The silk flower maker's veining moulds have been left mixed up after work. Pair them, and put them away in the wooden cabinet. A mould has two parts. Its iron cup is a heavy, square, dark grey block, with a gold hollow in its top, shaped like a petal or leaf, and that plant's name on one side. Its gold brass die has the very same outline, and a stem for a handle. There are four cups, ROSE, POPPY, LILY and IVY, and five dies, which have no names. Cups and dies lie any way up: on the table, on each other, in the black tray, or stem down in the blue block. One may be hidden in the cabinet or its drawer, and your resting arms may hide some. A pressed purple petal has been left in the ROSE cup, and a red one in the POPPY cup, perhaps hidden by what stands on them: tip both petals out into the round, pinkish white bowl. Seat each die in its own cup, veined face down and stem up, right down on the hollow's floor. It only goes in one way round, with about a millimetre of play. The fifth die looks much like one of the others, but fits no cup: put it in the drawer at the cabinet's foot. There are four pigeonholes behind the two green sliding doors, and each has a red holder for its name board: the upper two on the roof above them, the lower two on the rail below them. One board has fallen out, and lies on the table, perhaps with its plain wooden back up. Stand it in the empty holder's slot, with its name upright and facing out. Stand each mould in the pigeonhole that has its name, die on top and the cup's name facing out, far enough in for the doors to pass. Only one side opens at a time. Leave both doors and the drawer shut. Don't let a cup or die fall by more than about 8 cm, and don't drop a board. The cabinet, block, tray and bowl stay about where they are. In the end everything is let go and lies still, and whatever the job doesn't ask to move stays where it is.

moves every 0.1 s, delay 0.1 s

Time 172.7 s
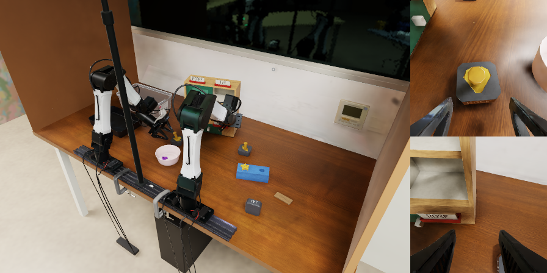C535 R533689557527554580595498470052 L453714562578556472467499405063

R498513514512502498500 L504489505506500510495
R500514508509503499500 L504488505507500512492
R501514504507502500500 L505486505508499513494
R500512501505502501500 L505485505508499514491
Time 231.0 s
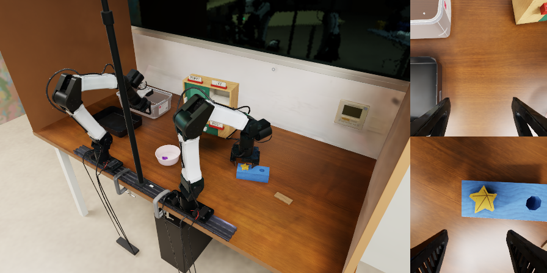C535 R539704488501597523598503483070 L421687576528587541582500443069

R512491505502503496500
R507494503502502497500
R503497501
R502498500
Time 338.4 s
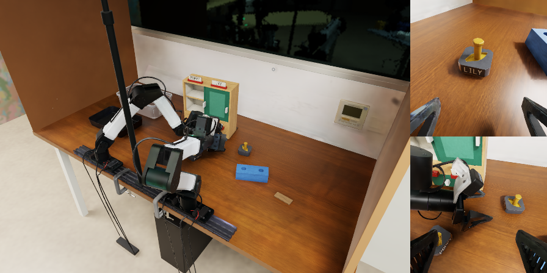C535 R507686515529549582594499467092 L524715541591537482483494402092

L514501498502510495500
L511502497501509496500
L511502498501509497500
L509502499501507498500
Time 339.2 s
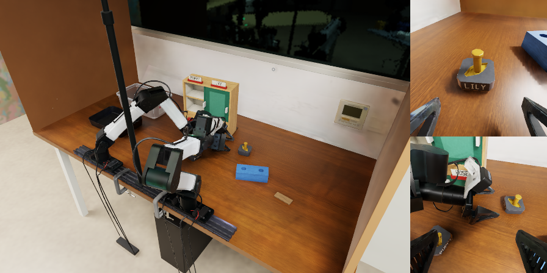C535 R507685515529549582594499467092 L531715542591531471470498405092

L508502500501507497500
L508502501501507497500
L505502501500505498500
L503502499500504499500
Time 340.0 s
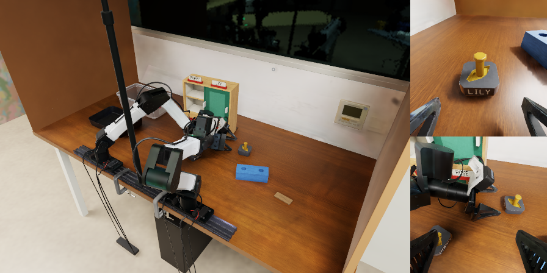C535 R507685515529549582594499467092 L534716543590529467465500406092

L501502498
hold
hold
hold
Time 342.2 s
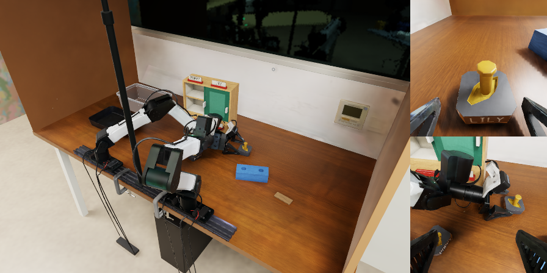C535 R507685515529549582594499467092 L544720541589528463461502408092

L503501493
L503502493
L503502493
L502502493
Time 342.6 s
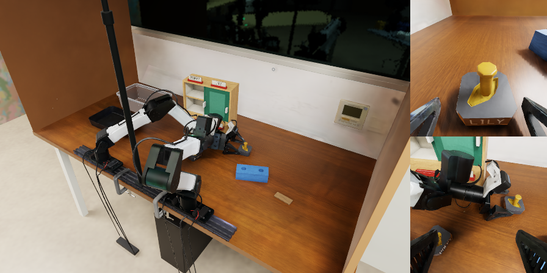C535 R507685515529549582594499467092 L545719541589528464462502408092

L501501496
hold
hold
hold
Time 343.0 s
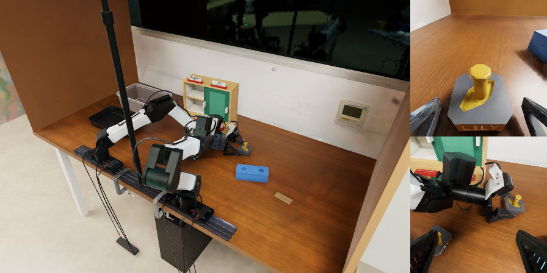C535 R507685515529549582594499467092 L545720539589529464462501407092

hold
hold
L500500501500500500460
L500500501500500500460
L501486501500500500460
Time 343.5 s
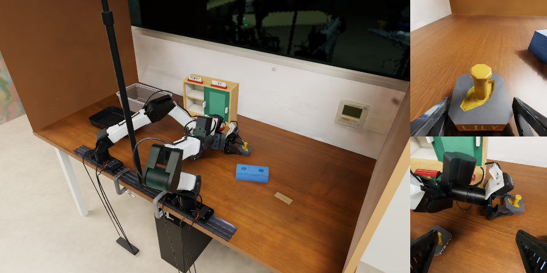C535 R507685515529549582594499467092 L545720539589529464463501407065

L501472500500501499460
L501466501500499499460
L501459501500498498460
L500459501500495497490
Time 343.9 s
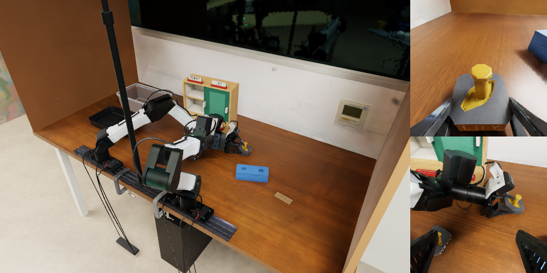C535 R507685515529549582594499467092 L545720539588531464463499407060

L500457502501493496490
L498454503501490495490
L497451504501488494490
L493448505500486493490
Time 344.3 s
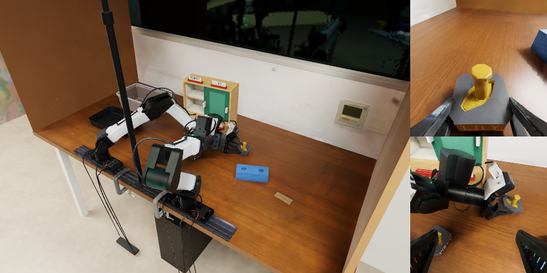C535 R507685515529549582594499467092 L543719539589534471470498405060

L491444507501485492490
L485440510501482492490
L481435512501480491490
L475431515502479490490
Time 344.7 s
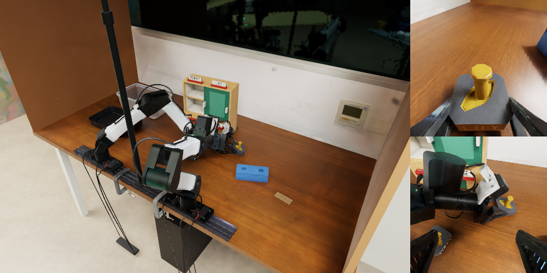C535 R507685515529549582594499467092 L535719540591539487487497401060

L473427517502478488490
L485428515503484487490
L500428511503490485490
L510428507504495483490
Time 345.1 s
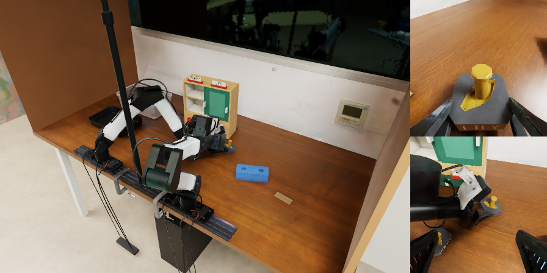C535 R507685515529549582594499467092 L525719543590543502503498400060

L512428504504498483490
L512428502504500483490
L512428501504500483490
L504428503504497484490
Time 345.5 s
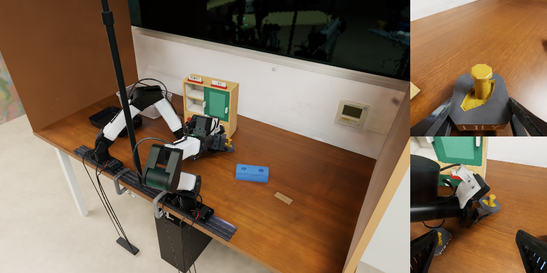C535 R507685515529549582594499467092 L525717544591542505507498400060

L489432506503492486490
L474444509502487490490
L466459512501484494490
L463469515501482496490
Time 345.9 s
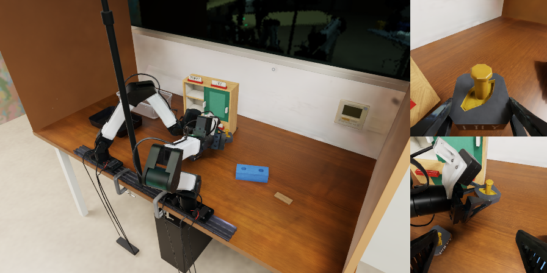C535 R507685515529549582594499467092 L520704545594533513514500401060

L461471517501481496490
L466469517501483495490
L466466518502483494490
L465465519502482494490
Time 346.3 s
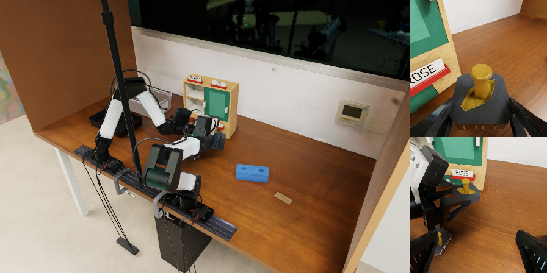C535 R507685515529549582594499467092 L507702548590535528529500404060

L461467519502481494490
L460470520502480495490
L459474521502479496490
L461476520501479496490
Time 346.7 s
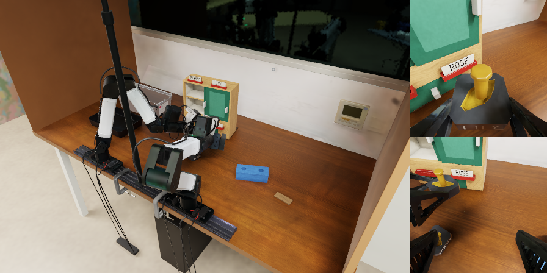C535 R507685515529549582594499467092 L494696552584533543545501411060

L460479522501478497490
L458481523501476497490
L466484521501479497490
L467485523501477497490
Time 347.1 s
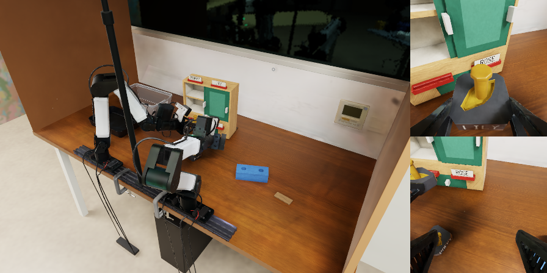C535 R507685515529549582594499467092 L482692557575532558561501421060

L467486525501475498490
L470487526501472498490
L475488527502470498490
L486488529502475497490
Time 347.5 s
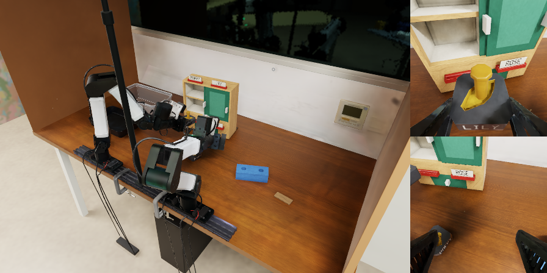C535 R507685515529549582594499467092 L473691563558534574578502438060

L497483530503480496490
L505484529503484496490
L502492524503488499490
L499498522502490501490
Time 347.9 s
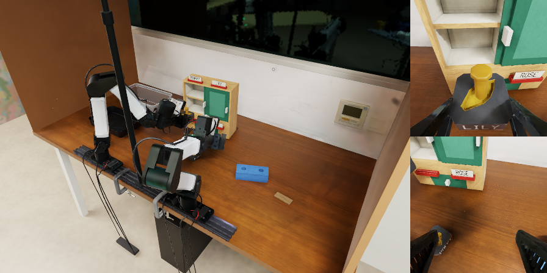C535 R507685515529549582594499467092 L474688567552530580584499446060

L499499521502492501490
L502496521502493500490
L503495521502494500490
L505494520502495500490
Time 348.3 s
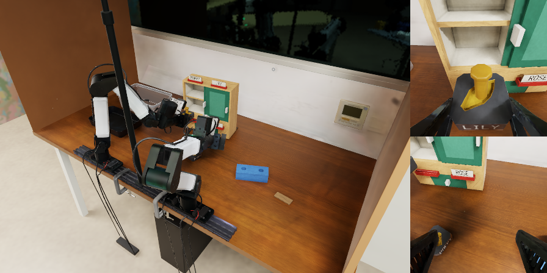C535 R507685515529549582594499467092 L473689571548531582586499450060

L506494519502496500490
L506495517503496500490
L505495514503496500490
L503495512502496501490
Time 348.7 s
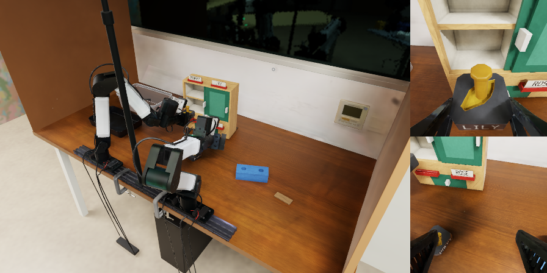C535 R507685515529549582594499467092 L475689573548530582587498450060

L502494511502496501490
L502494511502496501490
L502495511502496501490
L500496509502497501490
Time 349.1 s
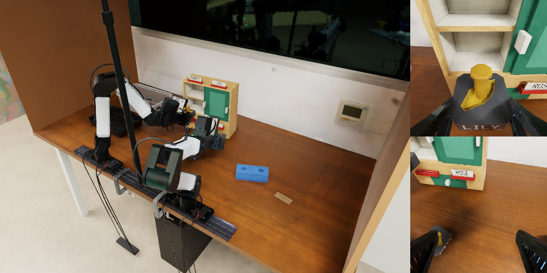C535 R507685515529549582594499467092 L475688574548530583587498451060

L498499506502497502490
L497501504501498502490
L498500502
hold
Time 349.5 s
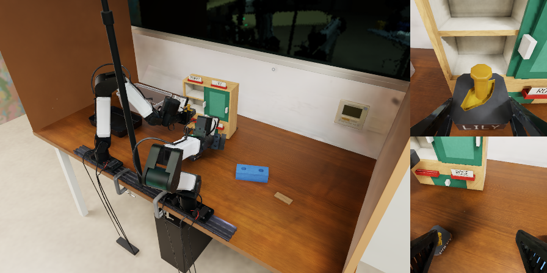C535 R507685515529549582594499467092 L475688575546529584588500452060

hold
hold
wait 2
L505499508
L509499517
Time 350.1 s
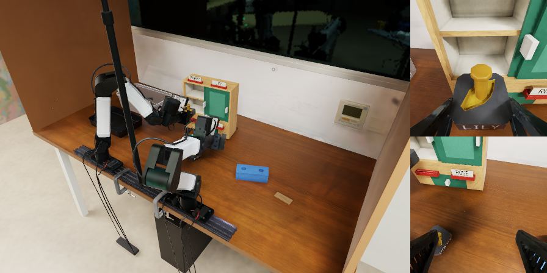C535 R507685515529549582594499467092 L475688576545529584588500453060

L512501522
L511504519499502499490
L511505511499503499490
L511507505499504499490
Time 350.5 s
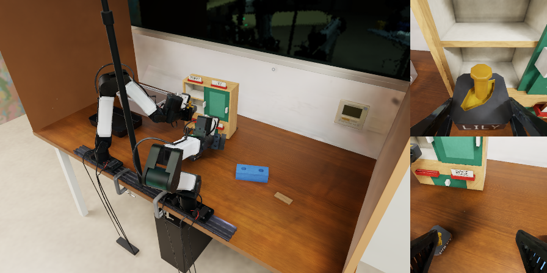C535 R507685515529549582594499467092 L477688584542529586590501456060

L510507502499504498490
L509507502500504498490
L507506501500503499490
L506506501500503499490
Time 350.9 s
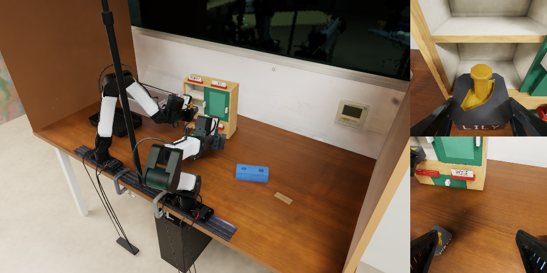C535 R507685515529549582594499467092 L479690585543529586589500455060

L507505501499503499490
L507506502499503498490
L507507502500503498490
L506505501500503498490
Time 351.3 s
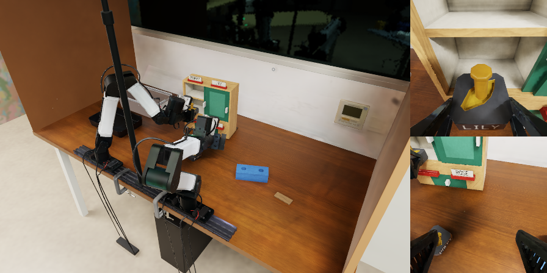C535 R507685515529549582594499467092 L479692586543529586589500455060

L505503499499503499490
L505500498499503499490
L505500498499503499490
L504500498499503499490
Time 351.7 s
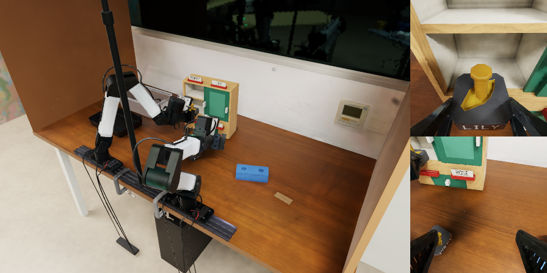C535 R507685515529549582594499467092 L480693587543529586589500455060

L504501498499503499490
L503501498
L502501498
hold
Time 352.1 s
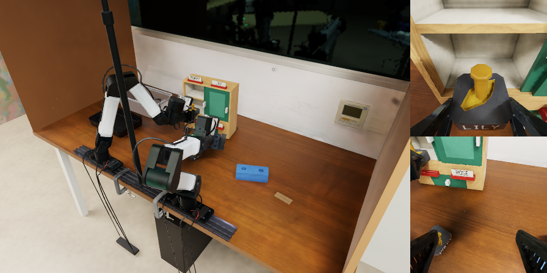C535 R507685515529549582594499467092 L481693586545529584588499453060

hold
hold
L503500505
L506500511
L509500516
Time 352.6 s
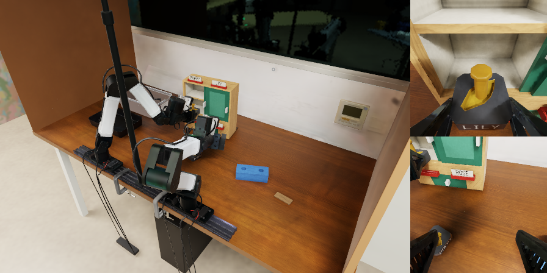C535 R507685515529549582594499467092 L481693587545529584588499453060

L509500518
L509499517
L509500516
L507500511
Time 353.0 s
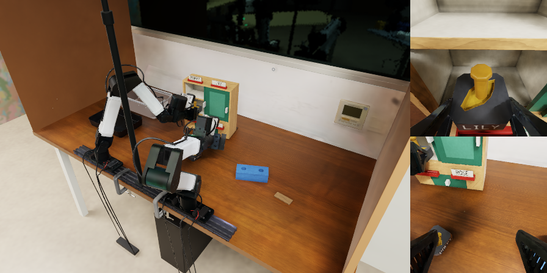C535 R507685515529549582594499467092 L484693593545529585589498454060

L507500509
L507500508
L507500509
L506499509
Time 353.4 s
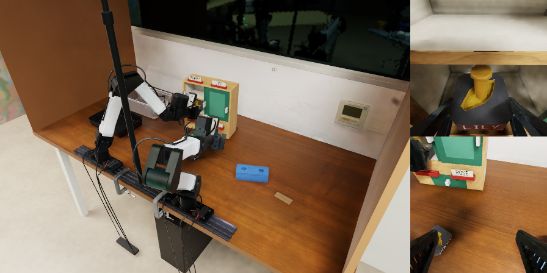C535 R507685515529549582594499467092 L486693596545529584588498453060

L504499506
L504499506
L505499507
L506499508
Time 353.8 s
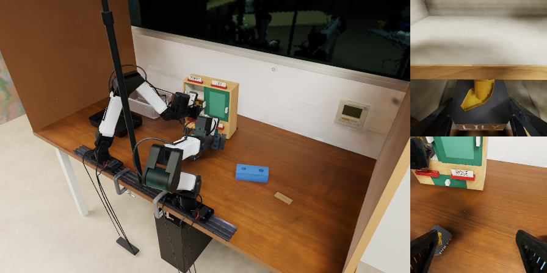C535 R507685515529549582594499467092 L487693598545530584588498453060

L504499506
L503499503
L502499501
L502499501
